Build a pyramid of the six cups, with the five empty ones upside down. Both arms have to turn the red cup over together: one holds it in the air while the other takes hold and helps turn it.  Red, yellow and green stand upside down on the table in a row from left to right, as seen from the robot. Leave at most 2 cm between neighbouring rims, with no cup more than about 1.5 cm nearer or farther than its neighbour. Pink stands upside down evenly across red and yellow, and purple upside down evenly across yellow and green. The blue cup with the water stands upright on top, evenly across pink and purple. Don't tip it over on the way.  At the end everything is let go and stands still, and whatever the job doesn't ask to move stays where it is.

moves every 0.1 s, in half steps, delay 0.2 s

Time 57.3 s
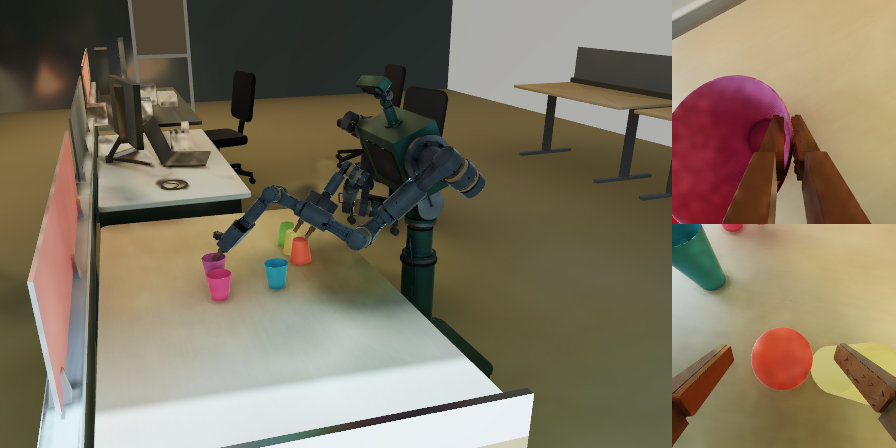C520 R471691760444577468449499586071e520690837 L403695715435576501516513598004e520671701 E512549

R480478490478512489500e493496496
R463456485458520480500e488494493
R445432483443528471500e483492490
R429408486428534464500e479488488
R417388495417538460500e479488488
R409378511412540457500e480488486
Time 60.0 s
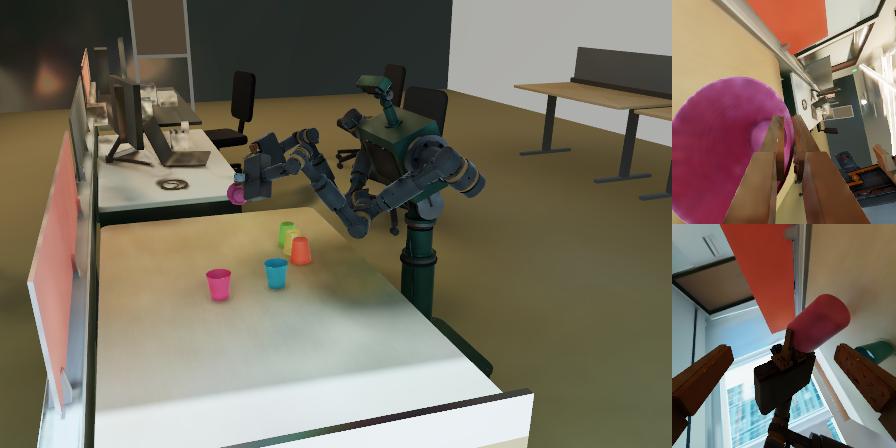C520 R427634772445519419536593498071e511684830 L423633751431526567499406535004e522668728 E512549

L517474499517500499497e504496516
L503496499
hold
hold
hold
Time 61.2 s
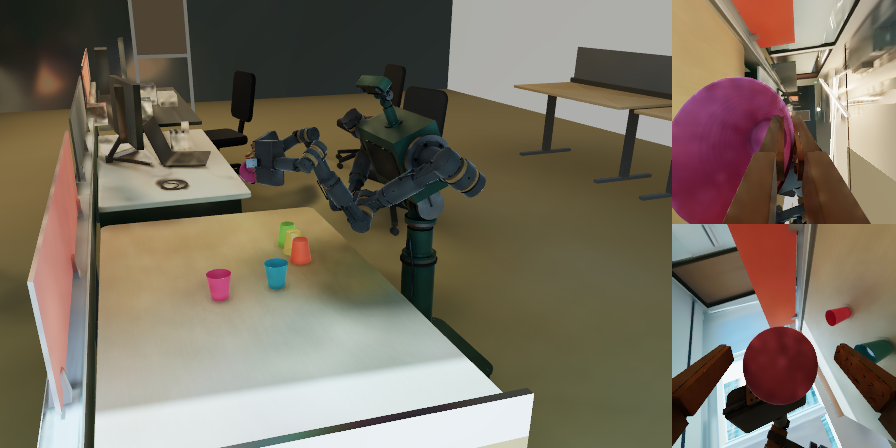C520 R429632769448518417532595500071e509684831 L429623755431513571498401516004e524667736 E512549

R501500494 L499502506
R501502494 L499502506e500508488
R500500496500500500484 L500502504e500510484
R501500498500500500484
R501500498500500500491e489506510
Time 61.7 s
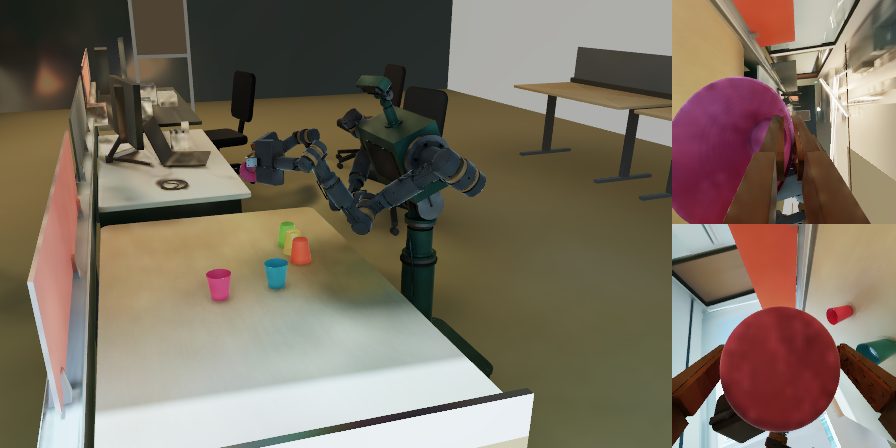C520 R429632766448518416532595500068e509685832 L429623758431513571498401516004e525669736 E512549

R500498500500500500495e489506510 L500498500
R499500502500502500495 L501498498500500500527
R500498500500502500495 L500500500500500500527
R499492509500500500505 L501492491500500500520e493502480
R498488520 L502484480500500500508e489498472
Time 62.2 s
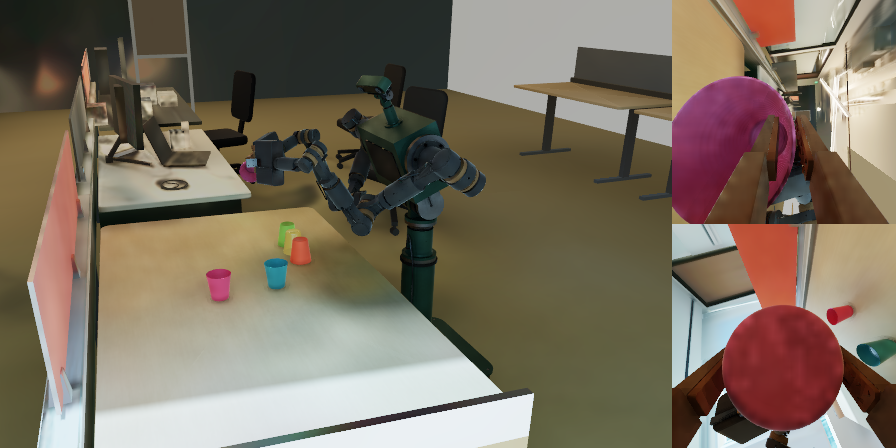C520 R430632766448518417532595500061e507685832 L429624757431513571498401516022e524669734 E512549

R496486523 L501484475
R496482523 L503482476
R496482523 L503482476
R497488517 L501486482
R499494506e485502510 L500494493
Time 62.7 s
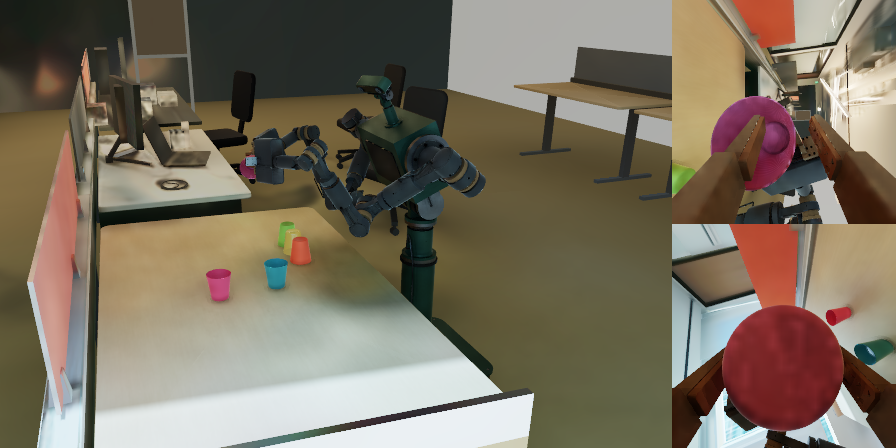C520 R429629771448519417532595501061e504684833 L429620752431513571497401516030e523669730 E512549

Re490504508
hold
hold
hold
L491516495491498499500e497502486
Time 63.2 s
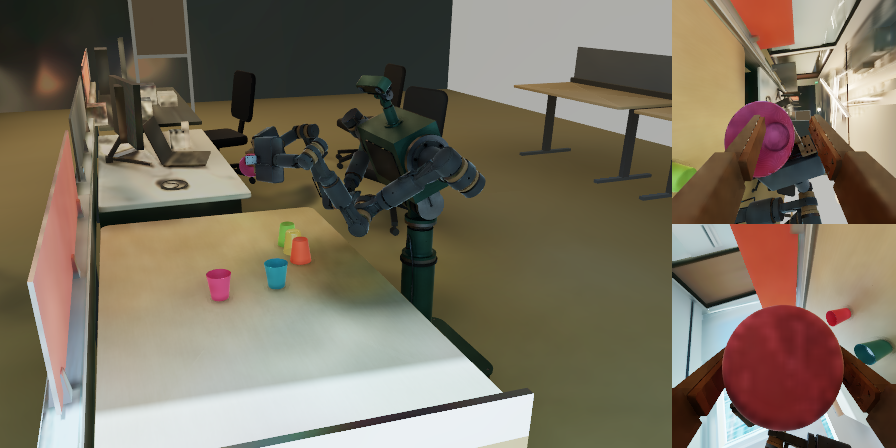C520 R429629772448519417533594501061e502684834 L429620751431513571497401516030e521668725 E512549

L468558479471494494500e494510452
L444616450445488491500e491516409
L427664408424484487500e493518375
L427698357410480483500e500512351
L440708304402480481500e510502343
L463696269401480478500e518492348
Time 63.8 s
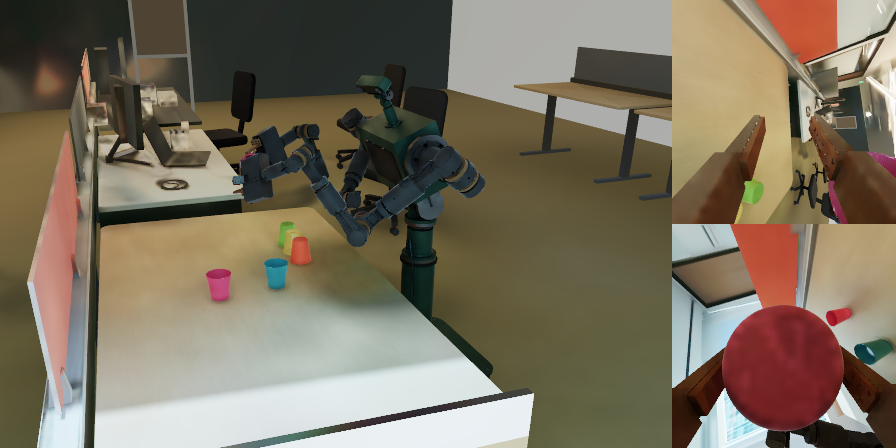C520 R429629772448519417533594501061e502684834 L414652733427552544484424563030e521670704 E512549

L489660261412482480500e524484365
L507614292431488482500e525484396
L513564366459492487500e518488439
L506522448484498495500e507494476
L501502491
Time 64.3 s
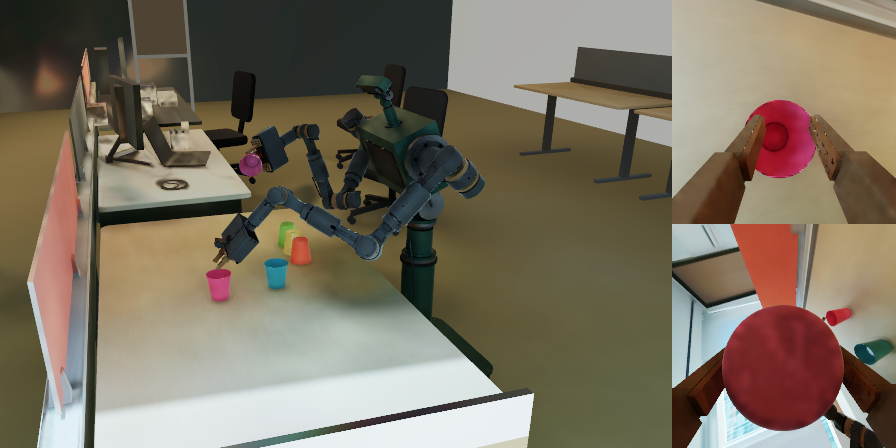C520 R429629772448519417533594501061e502684834 L411690679436576487465486593030e525669675 E512549

hold
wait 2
R504514498508500502500e502500501
R514550488528498507500e507502500
R527592481555496514500e515502498
R541624485578494518500e524502495
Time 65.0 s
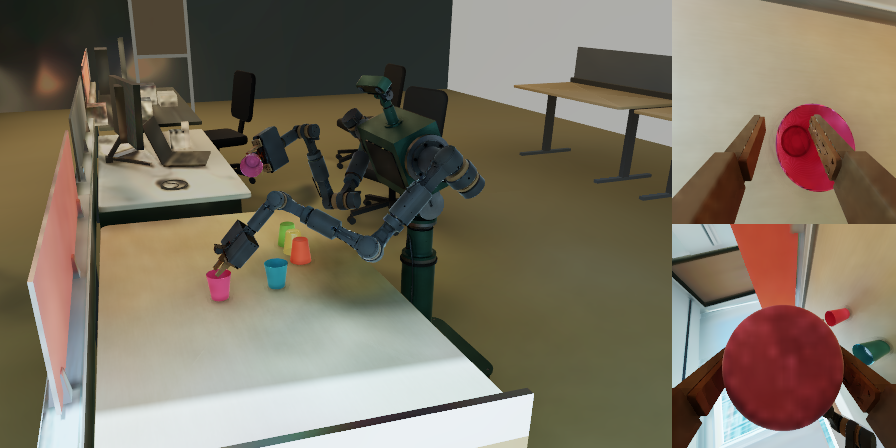C520 R430631771448522418531595506061e503684833 L411690679436576487466487593030e526668672 E512549

R555636502592490522500e531502495
R565632525600488524500e536504494
R570614547602488524500e538502495
R572586559597488521500e536500494
R570556565587490517500e535500493
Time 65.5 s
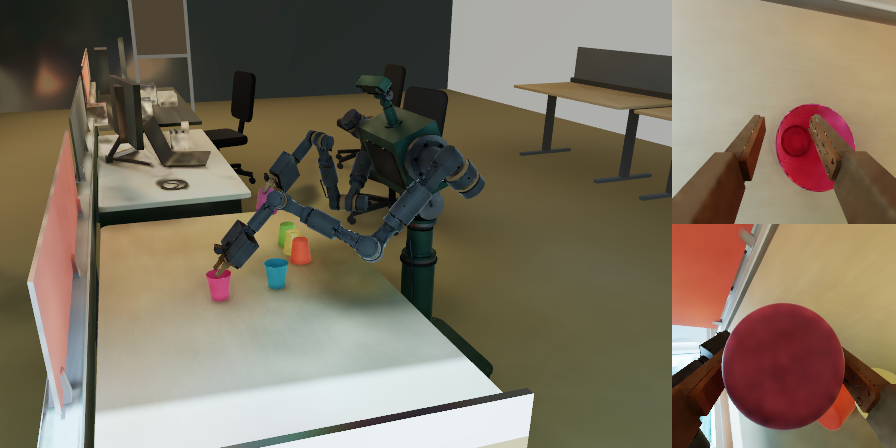C520 R442664774443566452511564576061e509685832 L411690679436576487466487593030e526668672 E512549

R564532561572492513500e529498494
R551516547553494508500e524498495
R532506528532498505500e514498497
R514502508512500500500e507498497
hold
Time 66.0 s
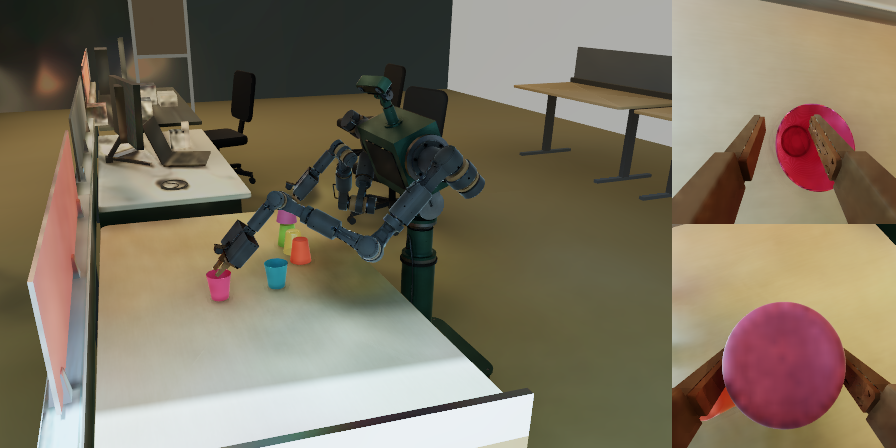C520 R458675789436576497500504600061e517685831 L411690679436576487466487593030e526668672 E512549

hold
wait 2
R502508501 L499512502
R502514501 L501524503
R501516498 L501530503
R500514500 L501524503e503520523
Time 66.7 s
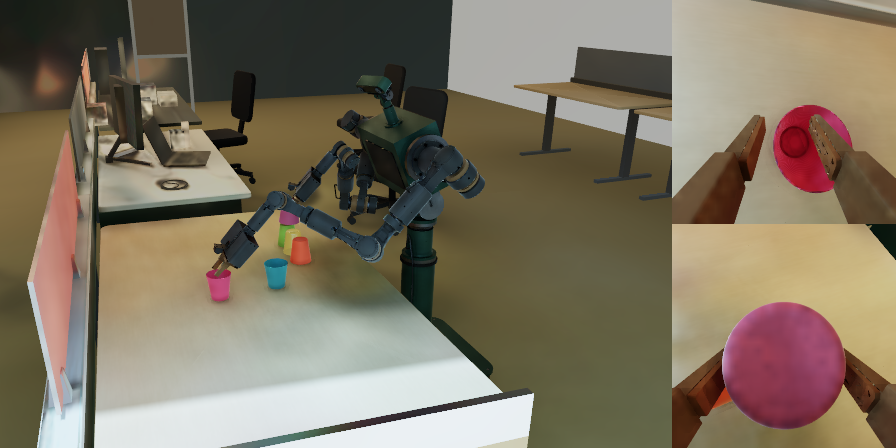C520 R459677790436577499499500600061e518685831 L410692679435575487466487593030e526669673 E512549

R500512500 L502522501e503522525
R500512500 L500528504
R502510501 L499526502
R500508500 L500518500500498500484
R500508500 L502512501500498500484
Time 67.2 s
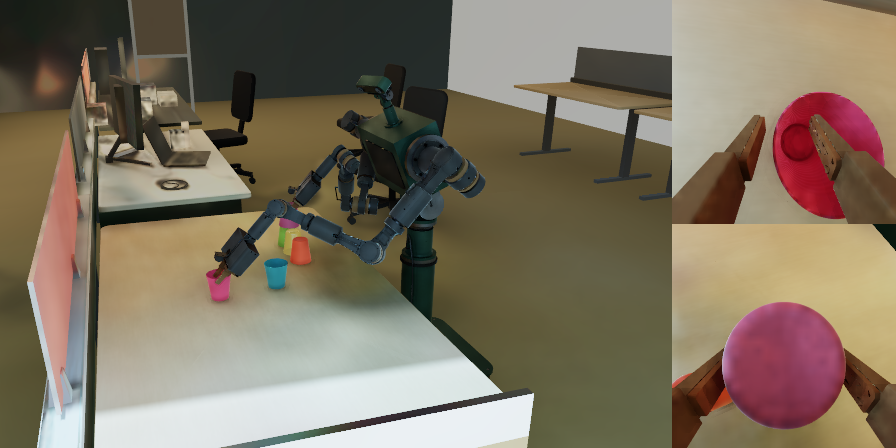C520 R459680790436577500500500600061e519687833 L410698679435575487466487593030e528673676 E512549

R500504500500500500514 L502506501500500500477
R500500500500500500511 L500502500500500500483e499508518
R500500500499500502506 L500500500500500500492e498508520
L500500504
R499488502 L500492500
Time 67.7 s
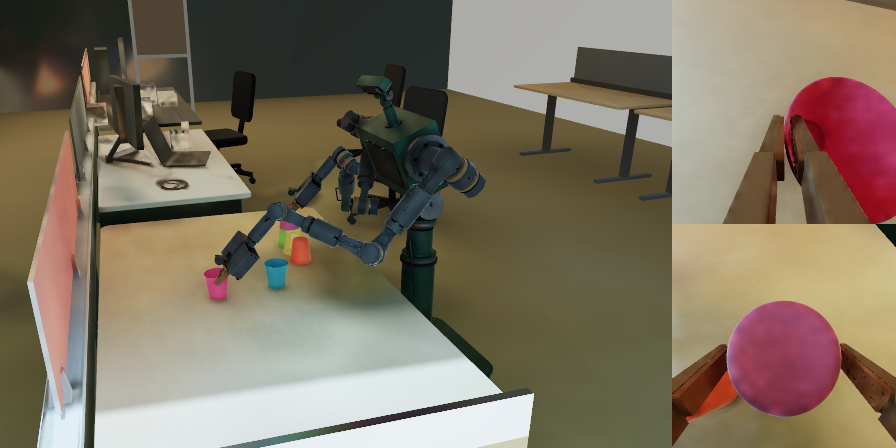C520 R459680790436577500499500600071e519687833 L410699679435575486466487593004e528674677 E512549

R500474500 L500486500
R501470498 L500482500
R500472500 L500482500e492498516
R498476499 L500484500e493500519
R498474499 L498486503
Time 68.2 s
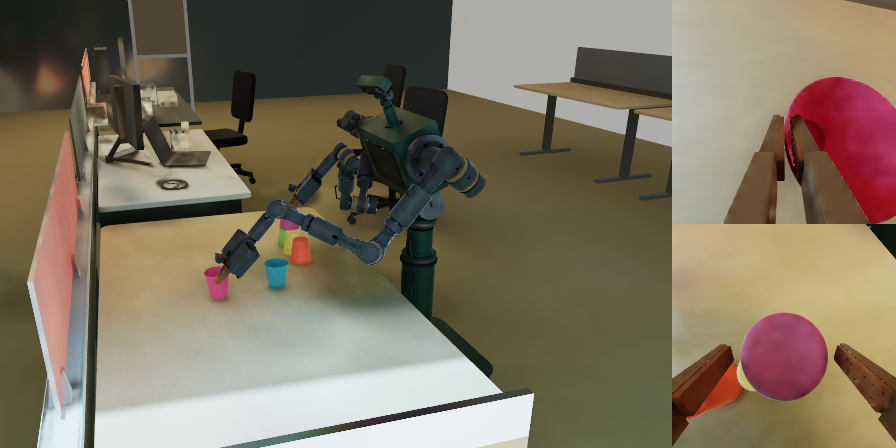C520 R460676790436576500499500600071e518685831 L411698679436576486465488593004e527674678 E512549

R500472500 L499484502
R500470500e502480480 L500482500
R501470498e504480481 L500482500
R501478498 L500486500e492498516
R500488500 L498492499e494502518
